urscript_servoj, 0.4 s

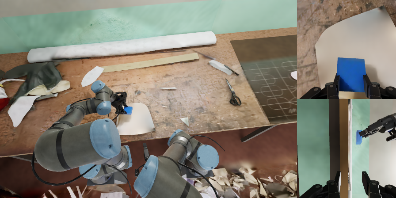R joints 49 -128 -138 -93 43 89, 131 24 6, 99 15 1, -1 0 100, 44. L joints -78 -87 -135 -54 69 112, 375 144 65, -5 -40 -92, -99 16 -1, 44. Camera -128 -5 1039, 51 -1 -86, -6 -100 -2
servoj([0.8601, -2.2351, -2.4086, -1.6244, 0.7439, 1.5545]) # right
rq_move(126) # right
servoj([-1.3628, -1.5146, -2.3645, -0.9495, 1.1961, 1.9599]) # left
rq_move(126) # left

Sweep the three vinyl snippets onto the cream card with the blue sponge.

rq_move(128) # right
servoj([-1.4470, -1.6810, -2.1538, -1.0994, 1.3030, 2.3934]) # left
rq_move(245) # left
